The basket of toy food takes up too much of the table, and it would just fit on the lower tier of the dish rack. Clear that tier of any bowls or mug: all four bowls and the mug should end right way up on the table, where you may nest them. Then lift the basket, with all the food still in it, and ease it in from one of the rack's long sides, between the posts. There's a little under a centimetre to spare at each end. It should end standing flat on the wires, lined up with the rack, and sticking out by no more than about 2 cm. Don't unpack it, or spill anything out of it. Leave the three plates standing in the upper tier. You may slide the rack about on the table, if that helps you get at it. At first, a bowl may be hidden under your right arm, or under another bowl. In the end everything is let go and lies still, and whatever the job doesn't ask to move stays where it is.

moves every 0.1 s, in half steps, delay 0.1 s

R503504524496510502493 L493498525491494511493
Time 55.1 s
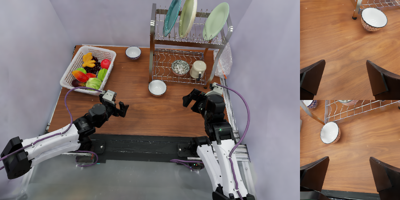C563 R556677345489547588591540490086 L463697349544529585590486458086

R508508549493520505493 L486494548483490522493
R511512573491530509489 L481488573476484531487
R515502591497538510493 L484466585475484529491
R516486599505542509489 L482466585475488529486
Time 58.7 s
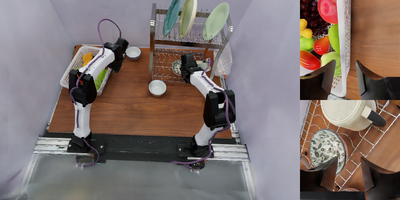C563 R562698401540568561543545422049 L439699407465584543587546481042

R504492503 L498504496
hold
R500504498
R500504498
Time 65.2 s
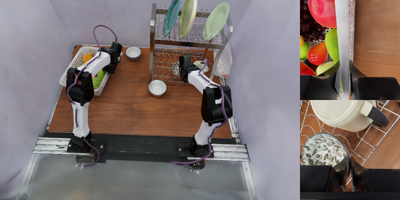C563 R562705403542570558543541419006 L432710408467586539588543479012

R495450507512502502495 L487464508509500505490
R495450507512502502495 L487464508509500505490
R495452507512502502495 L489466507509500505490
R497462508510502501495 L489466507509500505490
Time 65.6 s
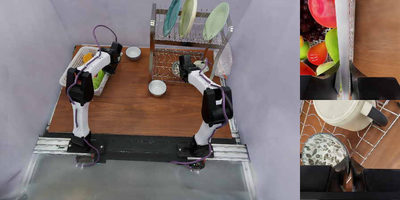C563 R561703402541569559543542420006 L432710408467586539588543478012

R499478508508502501495 L489466507509498505490
R502496504 L491468507510498503490
R504508501 L493470509510498503490
R504508501 L495472509510498503490
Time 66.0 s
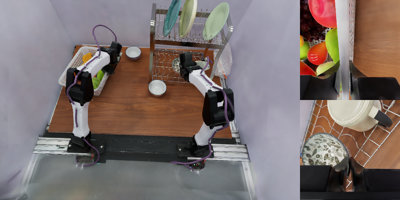C563 R561698403541567562542546422006 L431709407467586538587543478012

R504508500 L497476508508500503490
R504508501 L497484508506500503490
R504508500 L499492508504500503490
R502508500 L501498506
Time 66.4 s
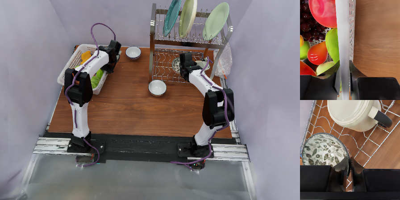C563 R561698403541567562542546422006 L430706408466585541587545480012

R502508500 L503500506
R502508500 L503502506
R500508500 L505502505
R500508500 L504502503
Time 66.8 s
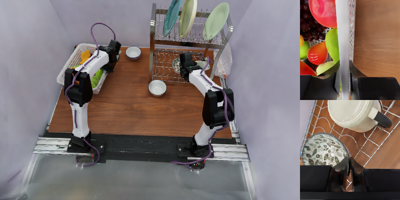C563 R561697404541567562542546422006 L430705408465584541587546480012

R502508498 L504504503
R502510498 L504504501
R502510498 L502506502
R502510498 L502506500
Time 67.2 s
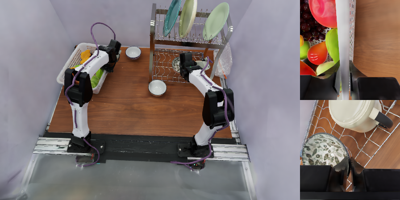C563 R561697404541566562542547422006 L430705409465584542587545480012

R501510496 L500506500
R502510498 L502506500
R502508498 L500506498
R500504500 L500506498
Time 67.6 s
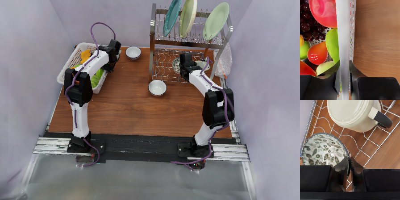C563 R561698404541567562542546422006 L430705409466584542587545481012

L500504498
L500504498
L500504498
L500504498
R503498477498490498495 L514502480500506500490
R506498455494480497495 L528498462502512500490
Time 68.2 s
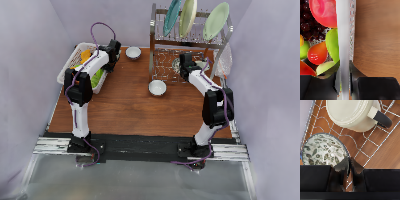C563 R561699403541567562542546422006 L430705409466584542587545481012

R512496434494472497495 L540496437502518500490
R511478426496466499495 L550488417502522500490
R508460449504468501495 L544478430504518498490
R506460455506466501495 L540478435506518497490
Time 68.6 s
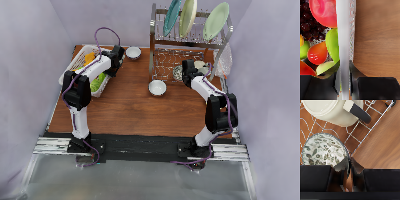C563 R564703393538571560550538422006 L436706400468584544584546473012

R504474455504464501495 L538488433504518498490
R504486451500466502495 L530500430500516500490
R505492447498464500495 L532506419496516500490
R504494451498464500495 L538506419498518500490
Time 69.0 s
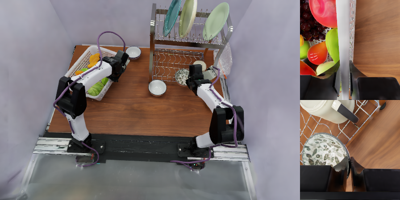C563 R568702385532571563558537428006 L443702391474583549582546466012

R501496456500464500495 L533508423498516500490
R502502455498464498495 L532510419500516500490
R501506458498462498495 L533512421500516498490
R500504464500464498495 L527514426500512500490
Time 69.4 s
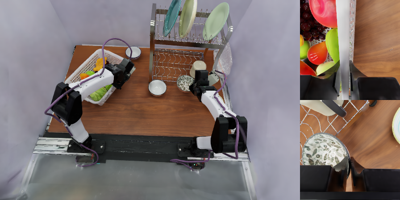C563 R571704377526573563567534433006 L450702380480583552577546456012

R497512462500462498495 L527520424498512500490
R496516464502462498495 L529524426500512500490
R494516470502464500495 L522528431498512500490
R490520481504470501495 L516532437498510500490
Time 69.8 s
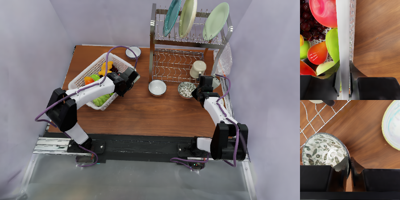C563 R574709369521575562575529440006 L456702369486583554572546448012

R485516496506474503495 L512534452500506500490
R482514502508478503495 L509534461500504500490
R485510506510482503495 L504534465
R485506510510486503495 L499532472498500500490
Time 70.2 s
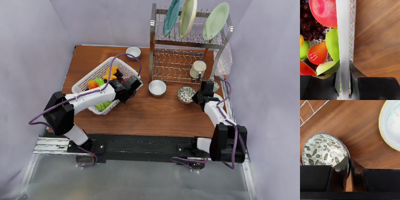C563 R574714366517576562579527445006 L460705362490583555569546444012

R487506510509488505495 L493532477
R487504512509490505495 L489532479498498502490
R487508512507490505495 L489532479
R487512508505490505495 L489532479497500504490
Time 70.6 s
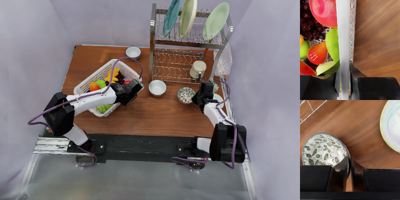C563 R574715366516575564580528447006 L461707360492583556568545443012

R487514506503490506495 L489534479497500504490
R487508506505490505495 L488530481497500504490
R487502508505490505495 L486526484497498504490
R487500506503490506495 L484522486497498504490
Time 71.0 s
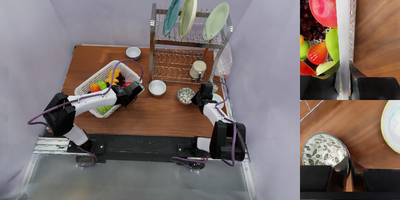C563 R574717367516574565580529447006 L462709359492583556567546442012

R486500504502490504495 L484520488497496504490
R486500502502490504495 L484520488497496504490
R486500502500490504495 L484520486495496505490
R488500501500492504495 L484518488495498505490
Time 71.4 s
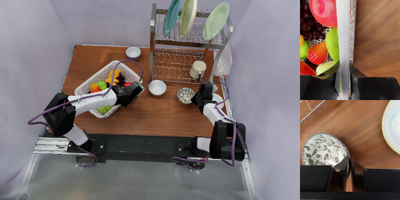C563 R574718367515574566580529448006 L462710359492583556568546442012

R490500501500494504495 L489512489
R494500501 L493506495
L498502496
hold
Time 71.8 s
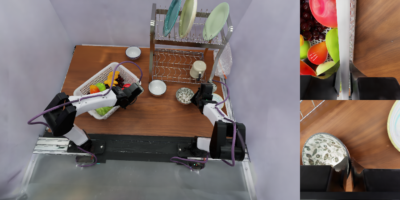C563 R572718367512574566582531451006 L460712357490583555567546442012

hold
hold
R502500500500500500525 L498500498500500502518
R502500500500500500525 L498502498500500502518
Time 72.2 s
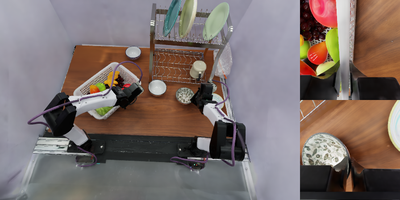C563 R572717367511574566582531451007 L460712357490583555567546442013

R502500500500500500523 L500500498498500500516
R501504494 L507510491491502495500
R501508490 L511512489489502495500
R501508490 L511512489489502495500
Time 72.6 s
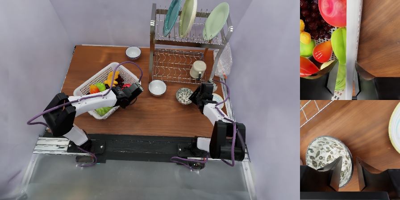C563 R572717368511572568581533452030 L459710359487580558566551445029

R501508490 L511512489491502495500
R506484485 L518492482491502493500
R512460480 L525472477491502495500
R518430482500496496500 L531448474493502495500
R522398495507492491500 L537432473497500494500
